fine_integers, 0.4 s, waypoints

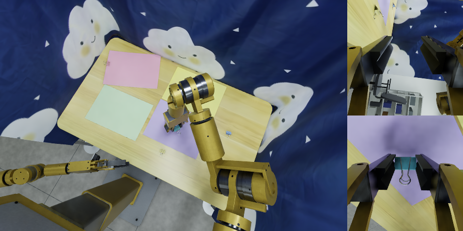R 470 -193 94, -3 -4 -100, 80 -61 0, 30. L 226 -58 96, 51 -86 1, 13 8 99, 42. Camera 333 -240 893, 22 10 -97, 43 -90 1
47028,-19262,9361,27974,13869,-670,2953,22649,-5837,9649,14793,5276,2959,4168

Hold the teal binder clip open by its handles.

44609,-18344,9640,29093,10599,-545,2365,22663,-5866,9651,14810,5238,2987,4308
